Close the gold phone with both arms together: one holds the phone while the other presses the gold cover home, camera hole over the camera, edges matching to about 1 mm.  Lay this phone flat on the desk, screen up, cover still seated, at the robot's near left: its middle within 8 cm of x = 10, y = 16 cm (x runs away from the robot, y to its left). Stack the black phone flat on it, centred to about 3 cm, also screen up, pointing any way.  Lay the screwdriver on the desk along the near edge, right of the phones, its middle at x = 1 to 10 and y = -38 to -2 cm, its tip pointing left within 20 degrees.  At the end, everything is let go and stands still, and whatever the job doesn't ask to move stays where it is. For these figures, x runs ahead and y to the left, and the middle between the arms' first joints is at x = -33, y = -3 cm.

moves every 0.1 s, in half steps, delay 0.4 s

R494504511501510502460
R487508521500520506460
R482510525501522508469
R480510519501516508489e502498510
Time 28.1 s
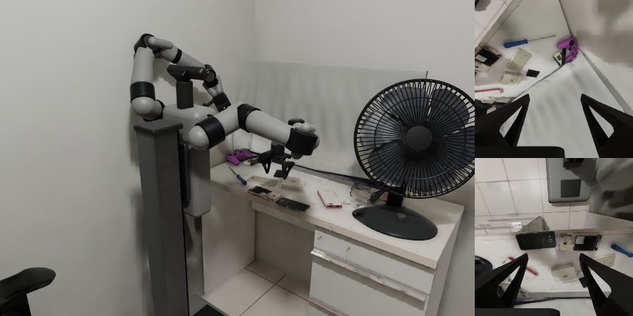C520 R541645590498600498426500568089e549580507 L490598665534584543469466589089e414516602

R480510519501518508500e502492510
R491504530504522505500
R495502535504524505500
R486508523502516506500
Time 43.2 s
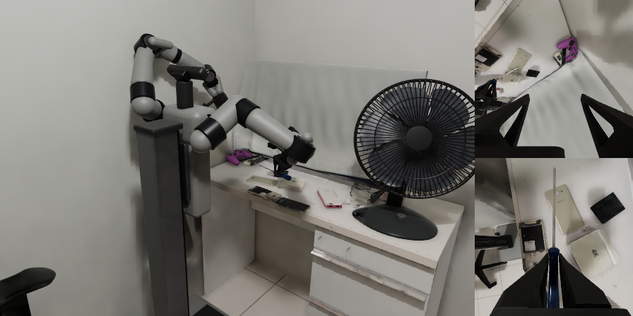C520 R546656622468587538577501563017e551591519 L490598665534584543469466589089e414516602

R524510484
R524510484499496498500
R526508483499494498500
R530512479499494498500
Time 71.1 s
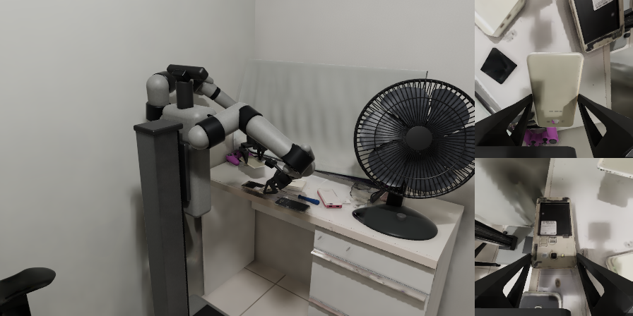C520 R536671612442572539556500583077e548597512 L520656660504600498413503451077e450551637

R479498528500486500490 L480488504500514504490
R477496529502486499490 L481488506500514504490
R479494528503486501490 L481490506502514504490
R478496526501486502490 L480490504502516504490
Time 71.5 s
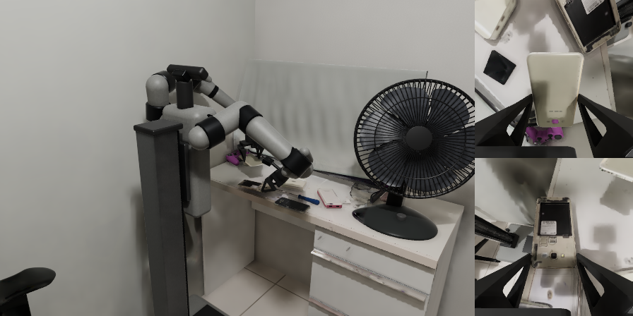C520 R532671617439572533548501588077e547602517 L518654662504600499408503461077e448549637

R476496527501484502490 L478490500502518504490
R475494529503484501490 L480490499502518504490
R477494529503484501490 L480490499502520504490
R482494520502488499490 L486492502502514504490
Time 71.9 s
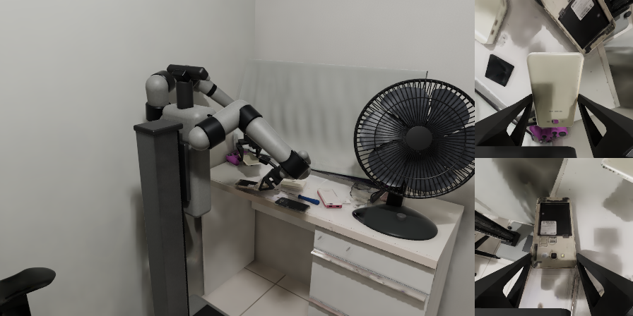C520 R529672621437572528541501591077e547605522 L516652662504600499405503470077e447548637

R483500518502490499490 L483494500502522504490
R485508517500488500490 L479496496502534504490
R486518514501492502490 L478498498502534504490
R490522508 L485496500501528502490
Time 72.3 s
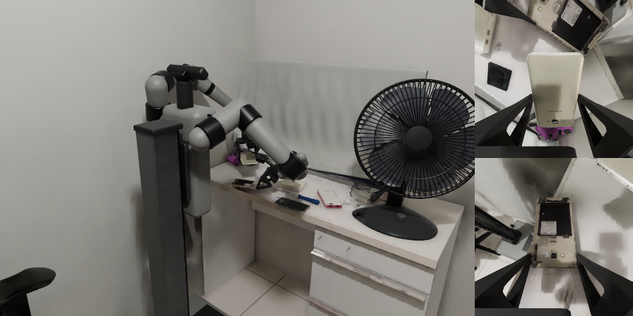C520 R525672626434572522532501595077e546609528 L513651662502600499402502483077e445547637

R495526504 L488496498501526502490
R494518502 L485498500501532502490
R493504503 L483502496501538502490
R496500502 L485506491501538502490
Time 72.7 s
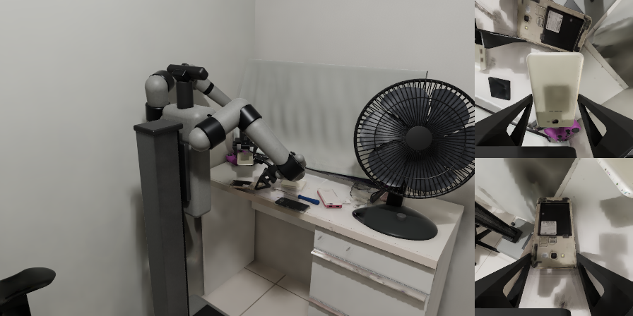C520 R524674628433572519527500596077e545611532 L510652659500600498400500506077e444546637

L487508488501538502490
R496500502 L486512482501540502490
R496498502 L487514479501540502490
R496500502 L490510487501524502490
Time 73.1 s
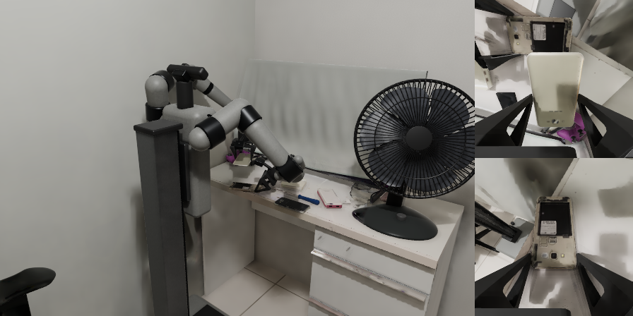C520 R524677628433572519528501596077e545612532 L508652658500600497404501528077e445546637

R498500501500500500514 L491510484501524502490
R498500501500500500510 L489512479500534504490
R500500500500500500508 L491510478500526504490
L494510479499526503490e502508504
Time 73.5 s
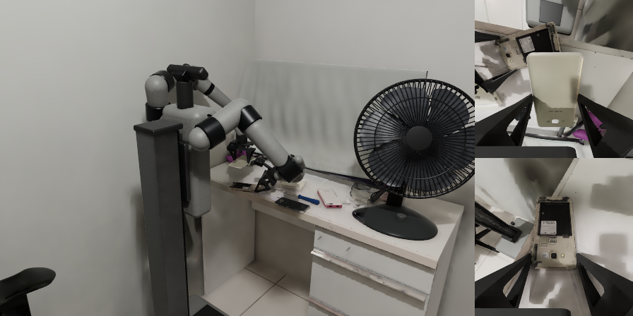C520 R524677628433572519527501596077e545613532 L505654655499600498414500551077e446547637

L490512480501536502490e500508504
L492510481498526501490
R500500500501500502500 L492510481498524501490
R500500500502500506500 L492510480500534500490
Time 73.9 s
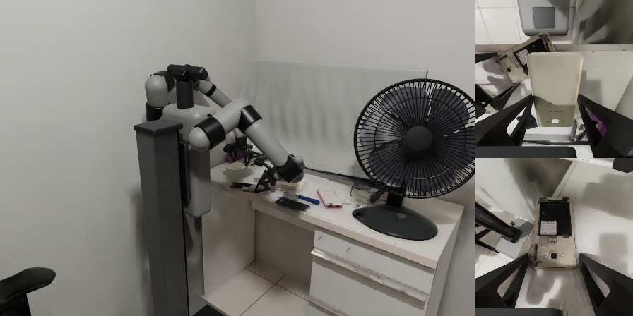C520 R524677628433572519527501596086e545613532 L504656652497600499425499566077e447548636

R498498501502500506500 L492508480499526503490
R500498500504502520500 L495508476499526503490
R500496500507502534500 L492510480501534502490
R501502497503502524500 L494508481499526503490
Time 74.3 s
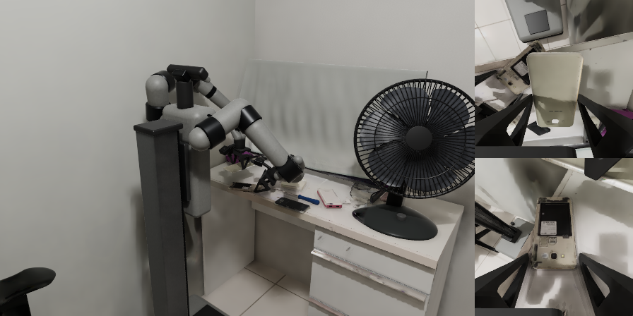C520 R524677628433571519527500596086e544613532 L502659650497600499440499580077e447549637

R494504496500500511500 L494510479499526503490
R494498500 L492512480500534500490
R497498499 L492510481500526500490
R497498499 L494510479499526503490
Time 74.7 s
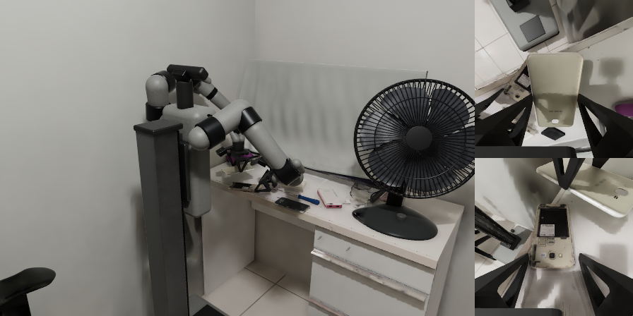C520 R525677628423560523529501596086e543616533 L500661645495600499458499591077e449549637

R497498497 L492512481501532502490
L492510480499526503490
L492510480499524503490
L494510485500528500490
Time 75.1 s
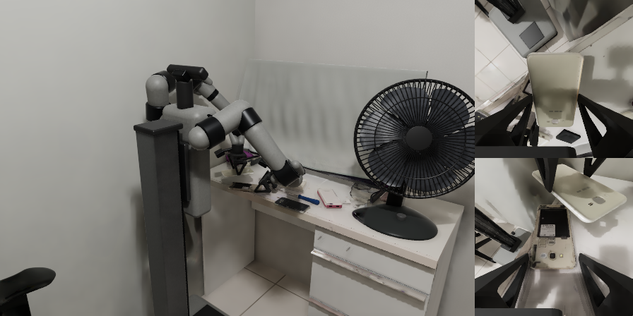C520 R524677629423560522528500596086e542617534 L499662643495600499474500597077e449550637

L492510481500528500490
L498512484500524500490
L505510487500522500490
L507512486500522500490
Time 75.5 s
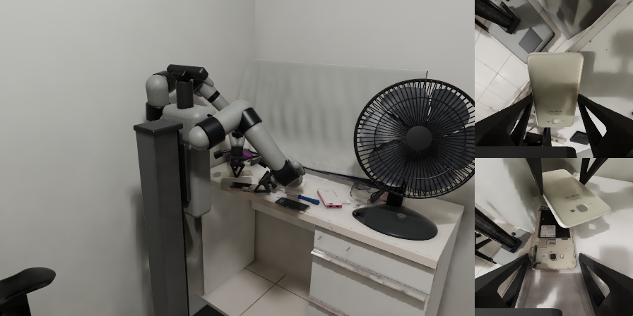C520 R524677629422559522528500596086e542617534 L498664640494600500493500600077e451551636

L505510487500518500490e502512506
Re505490502 L507510491502512499490e499514507
Re506490504 L509508490499508498490
R504500500 L506504500502508499490
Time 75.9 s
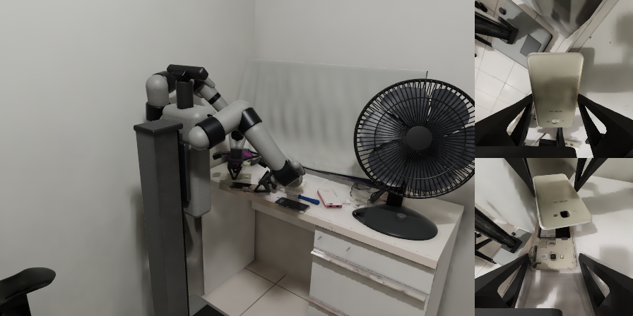C520 R523676629422559522528500596086e542617534 L497666637493600500509500600077e452551636

R509498505 L509504501502508499490
R506498504 L510504498502506499490
L512506497502506499490
L512504502502506499490
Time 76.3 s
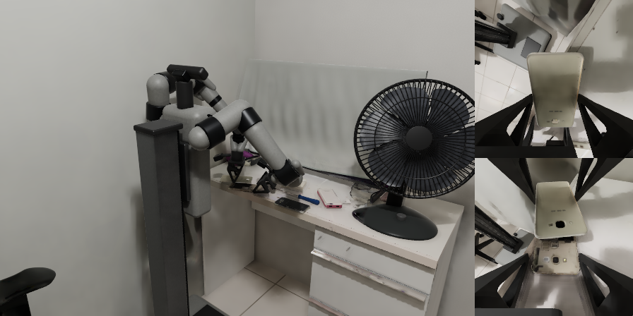C520 R522677628421558520526501597086e543616534 L498668635493600501518501598077e453554637

L512504502502506499490
L512504502502506499490
L513504501502506499490
L512504502502506499490e502514506
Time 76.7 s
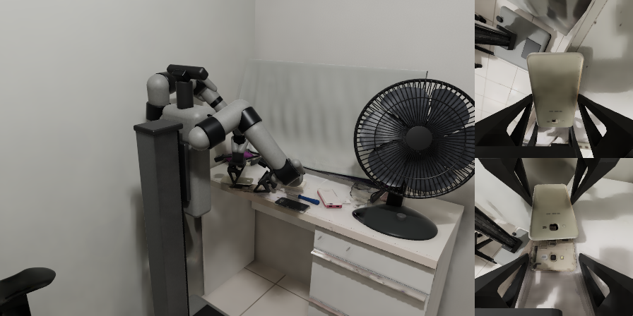C520 R523676628422559521527501596086e543616534 L499669634493600501522501598077e454555636

L512504502502506499490e499514507
L507504501
L498502505
L499498507
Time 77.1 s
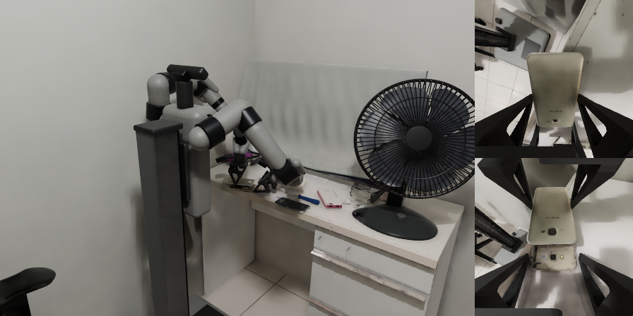C520 R523676628422559521527501596086e543616534 L501670634493600501526501597077e456556636

L501498508
L501498508
L501498508
L501498508
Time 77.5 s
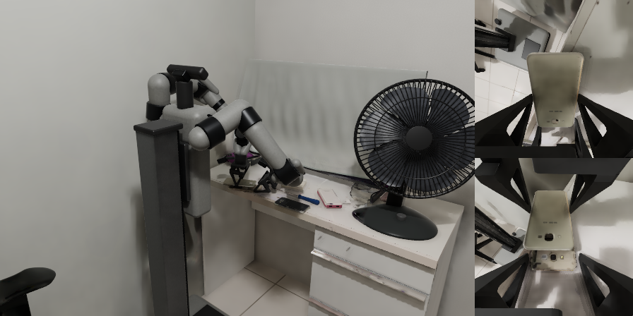C520 R523676628422559521527501596086e543616534 L502671633493600501528501596077e456558637

L500498506
L500500504
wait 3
L504500500
L511500500
L519502499
L527502493
L529504486
L524504484
L516504487
L514504486
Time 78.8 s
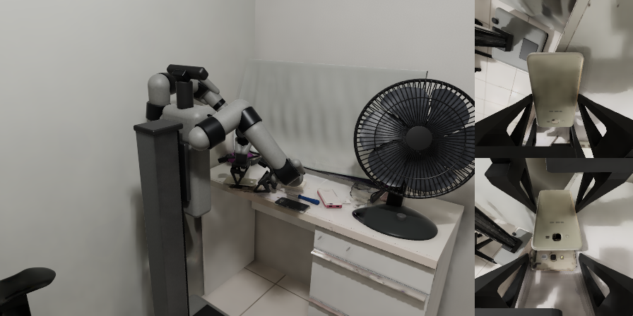C520 R523676628422559521527501596086e543616534 L504671635493600503527499596077e457558637

L513504488e502516506
L511506489e500518506
L507510491
L497516499
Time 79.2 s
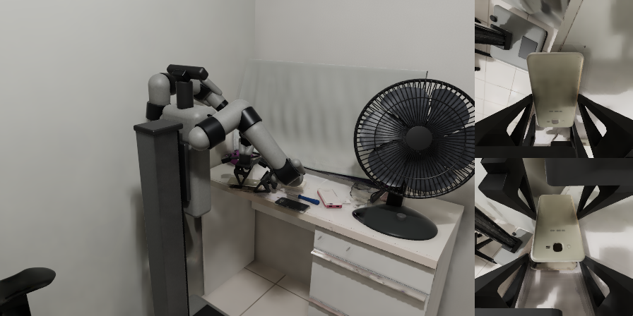C520 R523677628422559522527501596086e543616534 L507671634493600503527499596077e460560636

L498518501
L497512499
L498506496
L502504495
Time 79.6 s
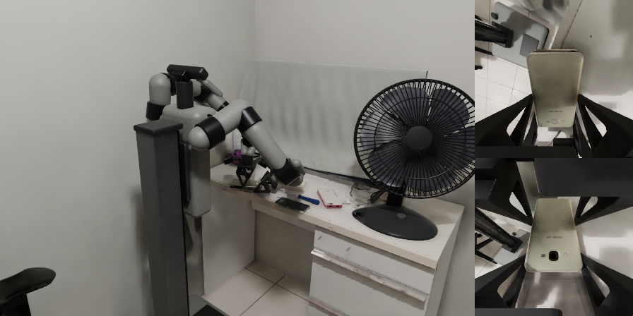C520 R523677628422559522527501596086e543616534 L510672632494600501527501596077e460562636

L502504495
L502504495
L502502495
hold
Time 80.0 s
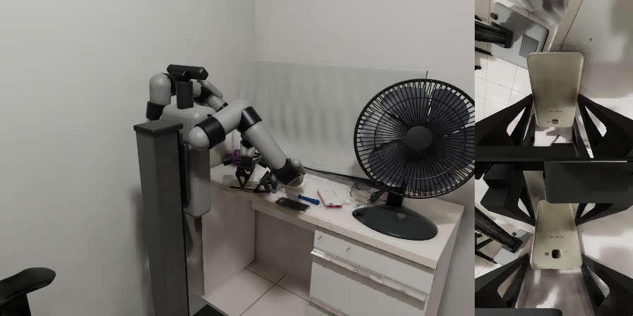C520 R523677628422559522527501596086e543616534 L509674633493600501527501596077e460564637

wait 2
L502500495
L501500493
L501500493
L500500496
L500500496
L500500494
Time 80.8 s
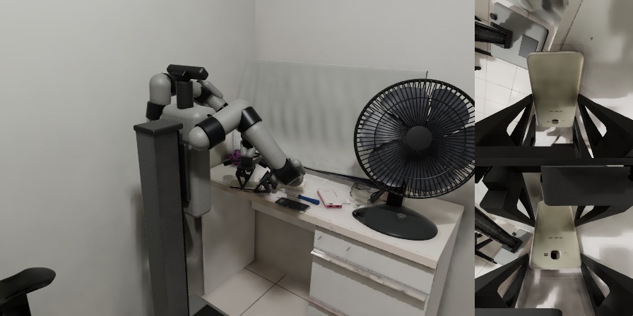C520 R523677628422559522527501596086e543616534 L510674633493600502528500596077e460564636

L500500494
hold
R500500500500500500495
R500502500500500500495
R500500500500500500495
R500500500500500500495
R500500500500500500495
R500500500500500500495
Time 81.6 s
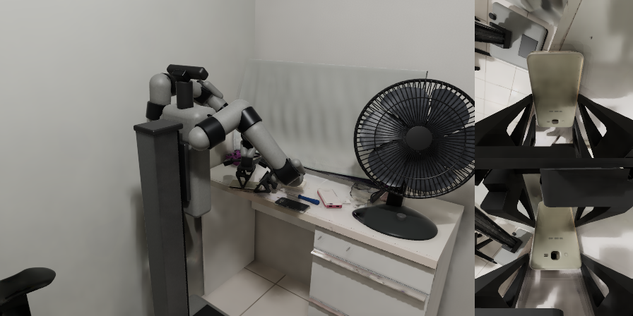C520 R523677628422559522527501596084e543616534 L510674633493600502528500596077e460564636

R500500500500500500495
R500500500500500500495
R500500500500500500495
R500500500500500500509
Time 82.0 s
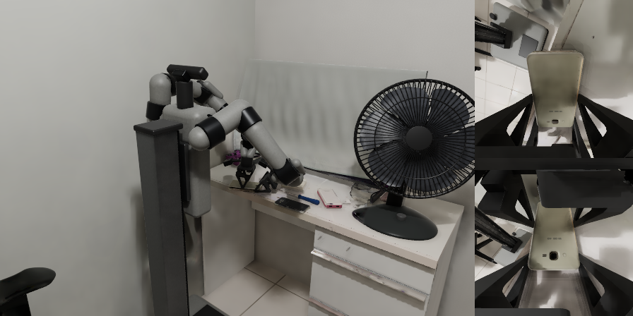C520 R524677628422559522527501596078e543616534 L509674632493600502528500596077e460564636

hold
hold
hold
L500506500
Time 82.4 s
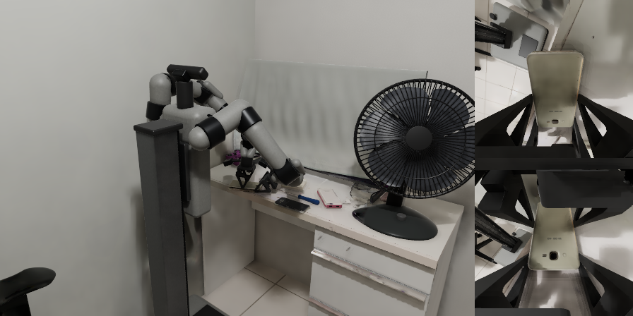C520 R524677628422559522527501596078e543616534 L510674632493600502528500596077e461564636

L500512500
L500516500
L501520497
L499520498
L499522498
L499518498
L499518498
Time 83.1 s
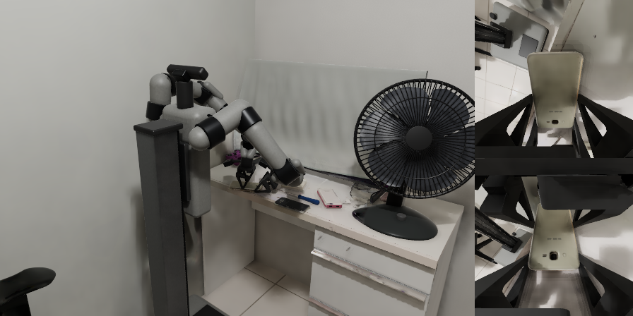C520 R524677628422559522528501596078e543616534 L510675632493600502527500596077e461565636

L497516499
L498516501
L498514501
L497514499
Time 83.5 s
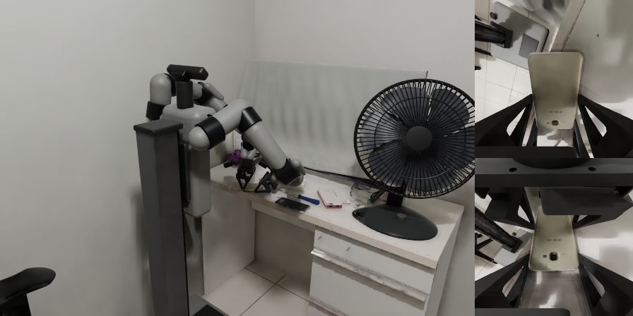C520 R524677628422559522528501596078e543616534 L510676632493600501527501596077e461566636

L497514499
L497514499
L497502499
L497490499
L500490500
L502492499
R502504499 L501496497
R502504499 L501496497
L501496497
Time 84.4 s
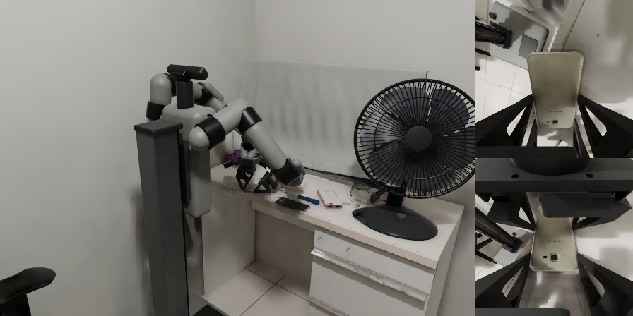C520 R523677628422559522527501596078e543616534 L510676632493600502527500596077e461566636

hold
hold
hold
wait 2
L499500498500500500514
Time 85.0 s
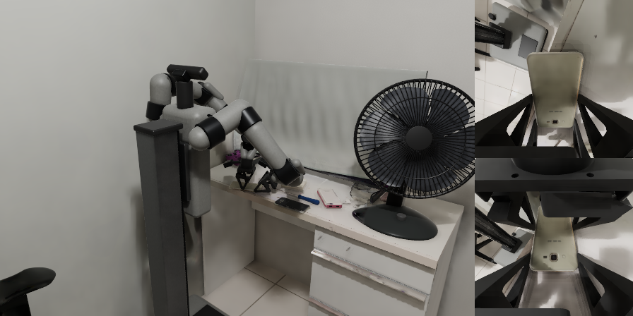C520 R523676628422559522527501596078e543616534 L509676632493600502528500596077e461565636

L500500500500500500510
L499502498498500501508
hold
hold
hold
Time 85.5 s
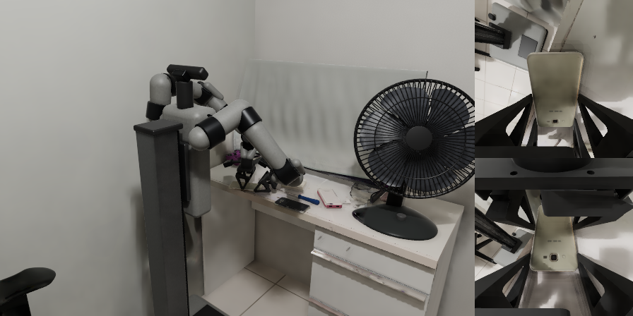C520 R523677628422559522527501596078e543616534 L509676632493600503528499596083e461565636

hold
hold
L499492503
L499484503
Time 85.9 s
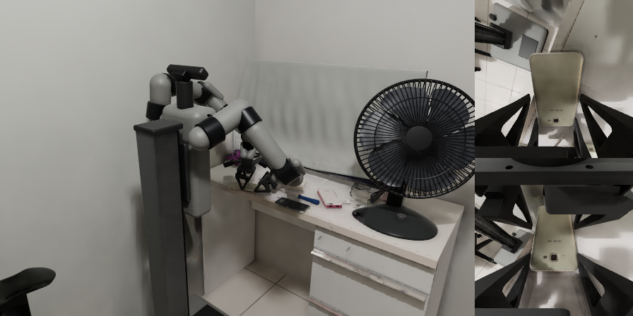C520 R523677628422559522528501596078e543616534 L509676632493600502528500596086e461565636

L501486502
L500490500
L498496496
L498498496
L498498496
L498498496
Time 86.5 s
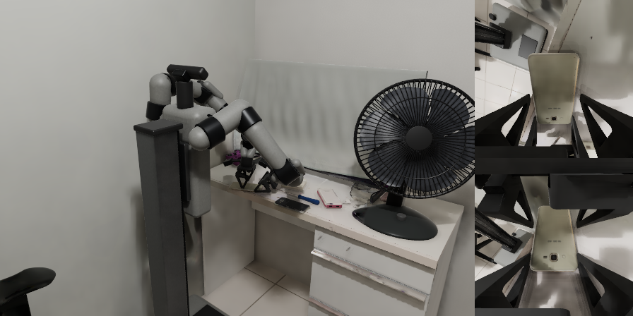C520 R523677628422559522528501596078e543616534 L510674633493600502528500596086e461564636

L498498496
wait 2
L506498498500500500467
L512498497500500500467
L516500496502500499479
L518502497
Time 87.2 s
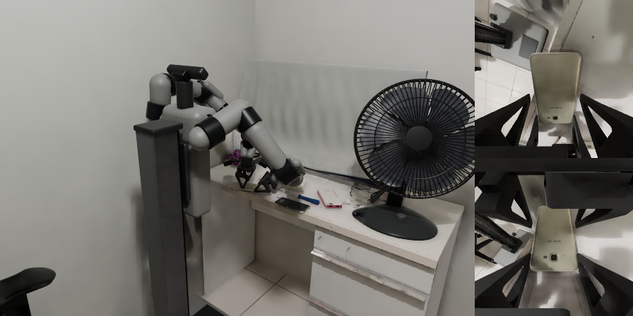C520 R523677628422559522528501596078e543616534 L509674632493600502528500596086e461564636

L514508498
L509512501
L503518501
L503520503
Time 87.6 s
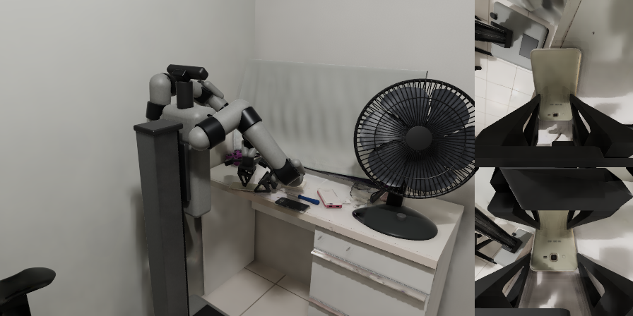C520 R523677628422559522528501596078e543616534 L511673631493600501528500596052e461564636

L502516504
L502516504e500520504
L502518506e499524507
L500520504
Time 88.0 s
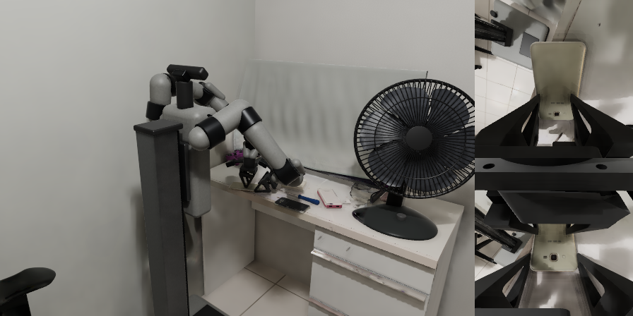C520 R523677628422559522528501596078e543616534 L513675631493600501527501596052e463566635

L501518502
L502516504
L502516506
L502516506
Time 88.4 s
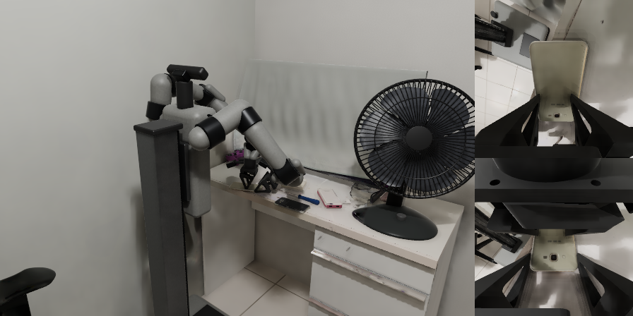C520 R524677628422559522528501596078e543616534 L513676630492600501527502596053e463568636

L502516504
L502516504
L502516506
L502516504
R500500500500500500490 L502516504
L502516504
L502504504
L502492504
L502482506
L500484506
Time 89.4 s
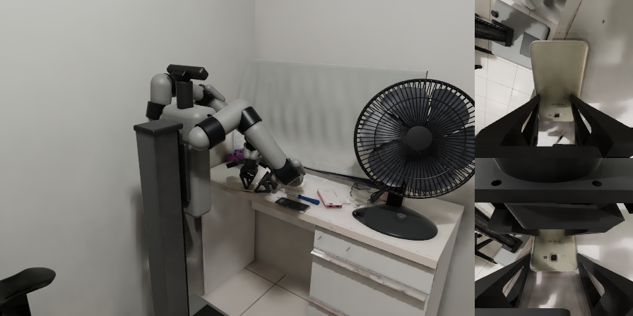C520 R524677628422559522528501596078e543616534 L513676630493600500527502596053e463568636

R502496499 L497482508502496499537
R504494498 L491478504500492500537
R504492498 L490472506503492501525
R504490498 L489470511504492500506
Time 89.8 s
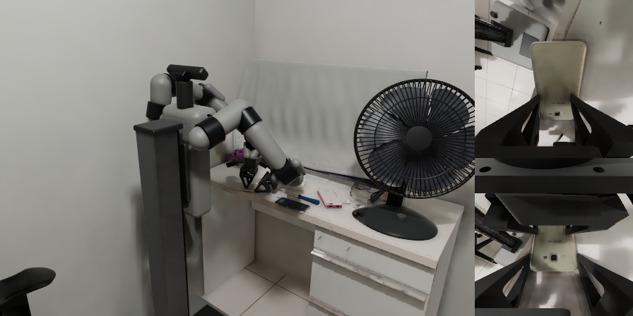C520 R524677628422559522528501596078e543616534 L513675631493600501528501596053e462567636

R507490497 L490472508504492498500
R510490498 L489472509504492498500
R507490497 L489474511504492498500
R507486497 L492474507502490499500
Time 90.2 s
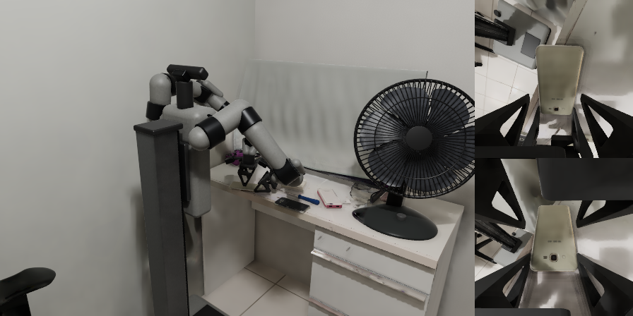C520 R523676628422559522527500596078e543616534 L511669631493600500523501597089e460562637

R510484498 L491472506503486501500
R514484497 L491472504504484500500
R513484495 L493470503504486498500
R514484497 L493470505502486499500
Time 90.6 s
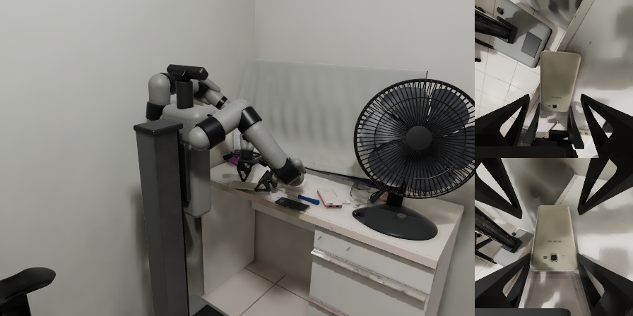C520 R524675628422558522527500596078e543615533 L509664631493600500517501598089e457558637

R512488497 L497480508504490498500
R512488497499502503490 L494482507504490498500
R512488497500504504490e507484497 L492478501502486499500
R514488497500506504490e509484494 L493472505502484499500
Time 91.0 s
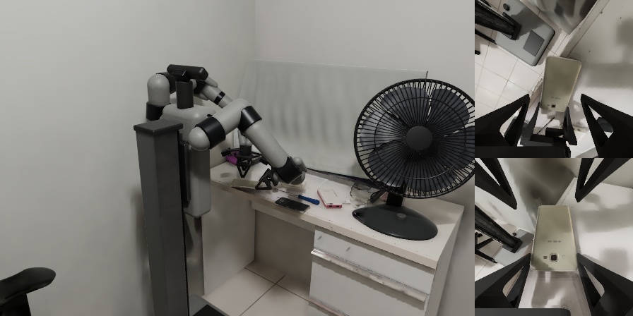C520 R525673628422558522527500596078e544614533 L508659630493600499507501600089e454554637

R516488496502506504490 L494472507504484498500
R514488497502506504490 L493474505504484498500
R513492499 L494484507504490500500
R511492500500506506490 L493484509504490500500
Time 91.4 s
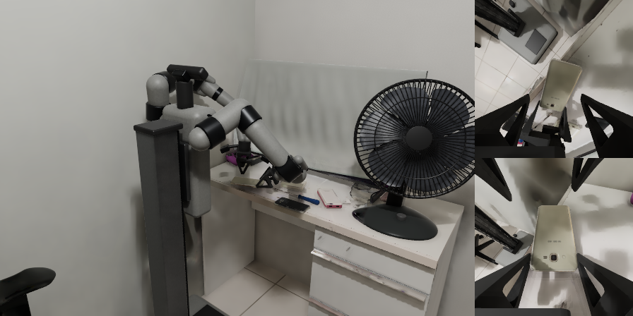C520 R526670627421557522528501596078e545612532 L506653630493600498497502600089e451549636

R511490500503508512490 L495480509504486500500
R513490499503510514490 L496472510504482498500
R510496494502510514490 L496472512504482498500
R509496494501510513490 L494476511504484500500
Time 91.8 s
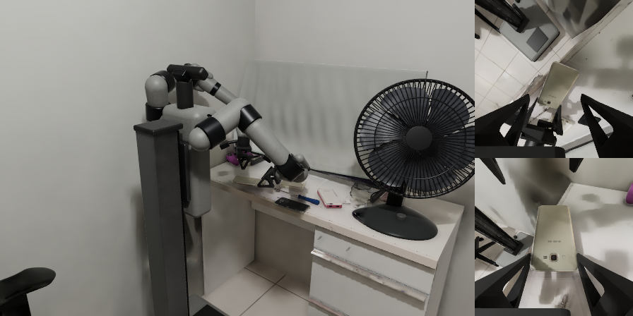C520 R527669627420555524530501595078e546611531 L506649629494600498489502599089e449545635

R511494495503510512490 L497478514504486500500
R514492497503510512490 L502478516504484498500
R514492497501510513490 L504476520504482498500
R514492497501510513490 L503474524506480500500
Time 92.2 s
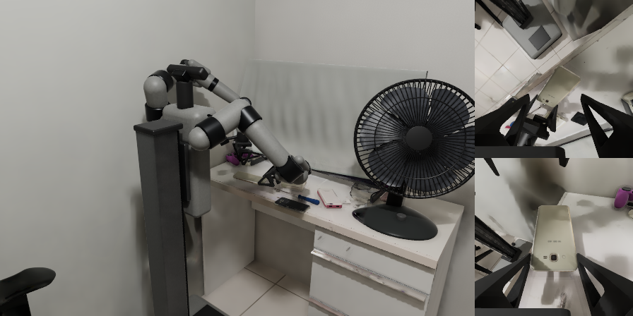C520 R528667627417547530535502594078e545612530 L505643630494600497478502597089e447541633

R511494495503510512490 L504476526506482500500
R513494495503510512490 L509478529506484498500
R511496495501510513490 L510482530504484498500
R514494497502510510490 L511480532506482500500
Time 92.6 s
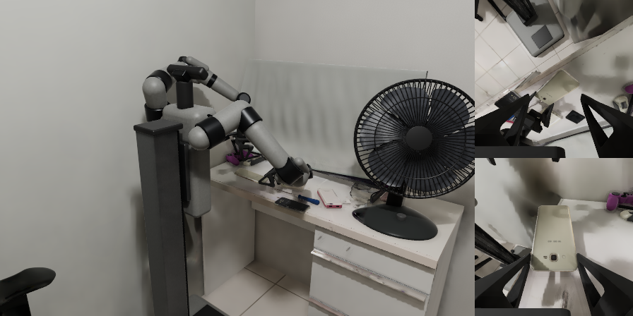C520 R529665627415539536540504591078e544613528 L505638630495600496466502594089e445538631

R514492497502510510490 L510480530506482500500
R514492498503510512490 L511480528504484500500
R513496499501508508490 L507488523504488500500
R509496494501508508490 L508488520503488501500
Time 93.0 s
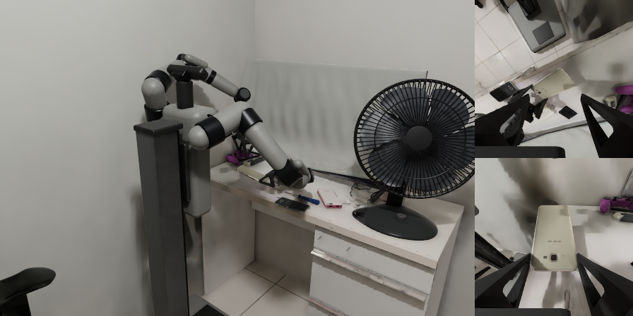C520 R530664626414532540544506590078e544614527 L507634633497600496458502591089e444536630

R508490493502508510490 L510486515503484501500
R511490489502508510490 L516480519503482501500
R511488489503508507490 L516480519503482501500
R508490493502506506490 L512488519503486501500
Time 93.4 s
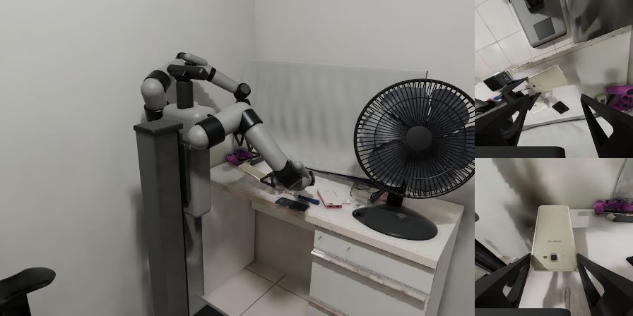C520 R532663626414526544548508587078e543615526 L510630636498600496449502586089e444534628

R511486489502510510490 L508490514498480505500
R516480485504514516490 L509488511490470506500
R517478478503514518490 L513484512486466508500
R516482476503514518490 L513488510484466509500
